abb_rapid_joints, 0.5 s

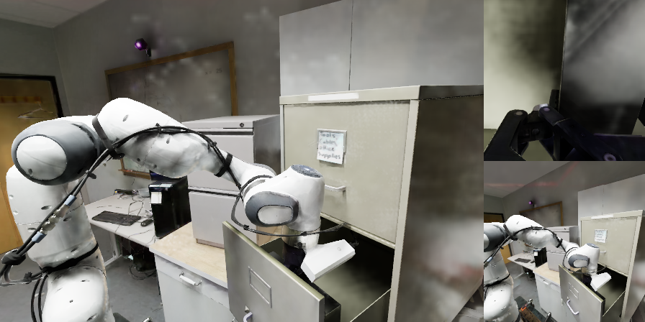R joints -25 -4 -25 -128 6 122 -119, 341 -367 268, 6 12 -99, -91 41 0, 78. Camera -171 -572 756, 81 54 -23, 55 -83 -5
MoveAbsJ [-24.6,-3.6,-24.9,-128.3,6.1,122.0,-118.7], vmax, fine, tool0;
g_MoveTo 78.3;

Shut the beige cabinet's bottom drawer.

MoveAbsJ [-24.5,-9.9,-23.1,-120.2,0.8,109.4,-113.4], vmax, fine, tool0;
g_MoveTo 87.6;
